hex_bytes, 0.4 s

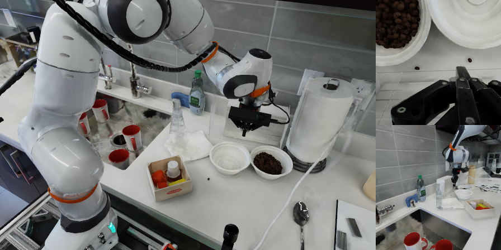R 223 638 740, 2 100 9, -94 -1 33, 0. Camera 733, 0 63 78, 100 0 0

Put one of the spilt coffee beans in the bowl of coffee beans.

7C49B195981490D83CA91
